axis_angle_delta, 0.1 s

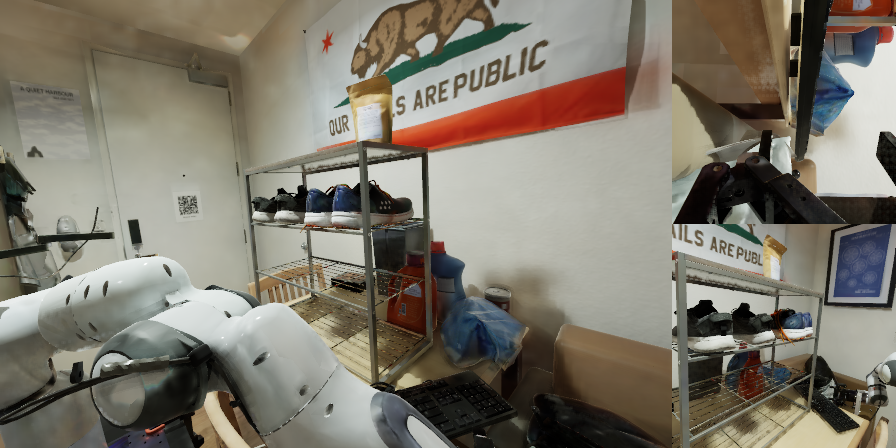R 564 -481 26, 88 48 -2, 2 0 100, 78. Camera 86 -651 527, 67 73 -12, 73 -68 -7

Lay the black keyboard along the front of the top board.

position: 0.3 1.4 1.0; rotation: 0.06 1.00 0.00 3.0; gripper: 7.8
